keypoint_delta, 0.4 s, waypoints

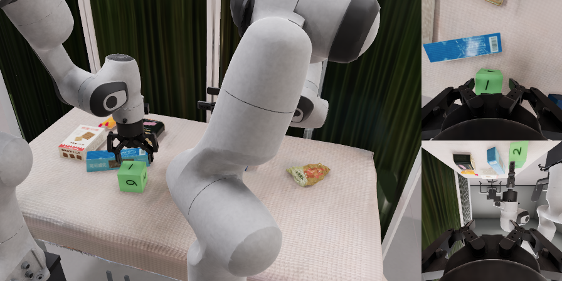R -16 502 972, -96 -1 28, -28 0 -96, 85. L -228 697 934, 1 100 0, 100 -1 -1, 85. Camera 777, 0 55 83, 100 0 0

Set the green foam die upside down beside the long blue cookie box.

R500500500501499500501500500 L495468490502501497493500500
